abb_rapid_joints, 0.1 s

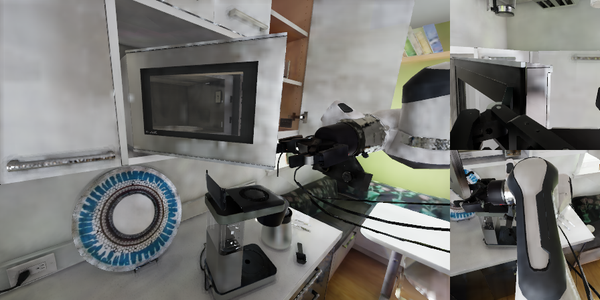R joints -27 -54 28 -136 100 100 -85, 381 335 559, 32 92 -22, -94 33 0, 87. Camera 137 613 647, 83 -52 -21, -53 -85 3
MoveAbsJ [-26.9,-54.0,28.3,-136.3,100.2,100.4,-85.4], vmax, fine, tool0;
g_MoveTo 87.4;

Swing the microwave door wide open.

MoveAbsJ [-25.0,-55.7,29.6,-136.8,101.5,100.5,-84.5], vmax, fine, tool0;
g_MoveTo 87.5;
